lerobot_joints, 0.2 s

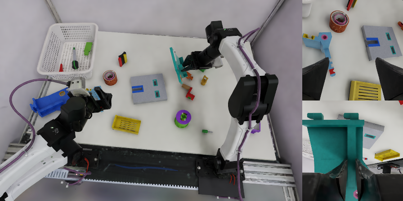R joints 11 115 105 -68 -22 83, 403 -135 159, 12 41 -91, -93 -28 -25, 14. L joints -35 28 19 -13 -28 -31, 235 216 150, 94 -10 -32, 2 -94 35, 85. Camera -122 -14 829, 46 2 -89, 7 -100 1
{"right_j1.pos": 10.6, "right_j2.pos": 115.3, "right_j3.pos": 105.4, "right_j4.pos": -68.3, "right_j5.pos": -22.3, "right_j6.pos": 82.6, "right_grip.pos": 16, "left_j1.pos": -35.2, "left_j2.pos": 28.0, "left_j3.pos": 18.6, "left_j4.pos": -13.1, "left_j5.pos": -27.8, "left_j6.pos": -31.4, "left_grip.pos": 100}

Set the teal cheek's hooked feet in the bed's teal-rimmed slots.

{"right_j1.pos": 13.8, "right_j2.pos": 115.7, "right_j3.pos": 100.8, "right_j4.pos": -67.3, "right_j5.pos": -34.9, "right_j6.pos": 88.8, "right_grip.pos": 0, "left_j1.pos": -35.2, "left_j2.pos": 28.0, "left_j3.pos": 18.6, "left_j4.pos": -13.1, "left_j5.pos": -27.8, "left_j6.pos": -31.4, "left_grip.pos": 100}
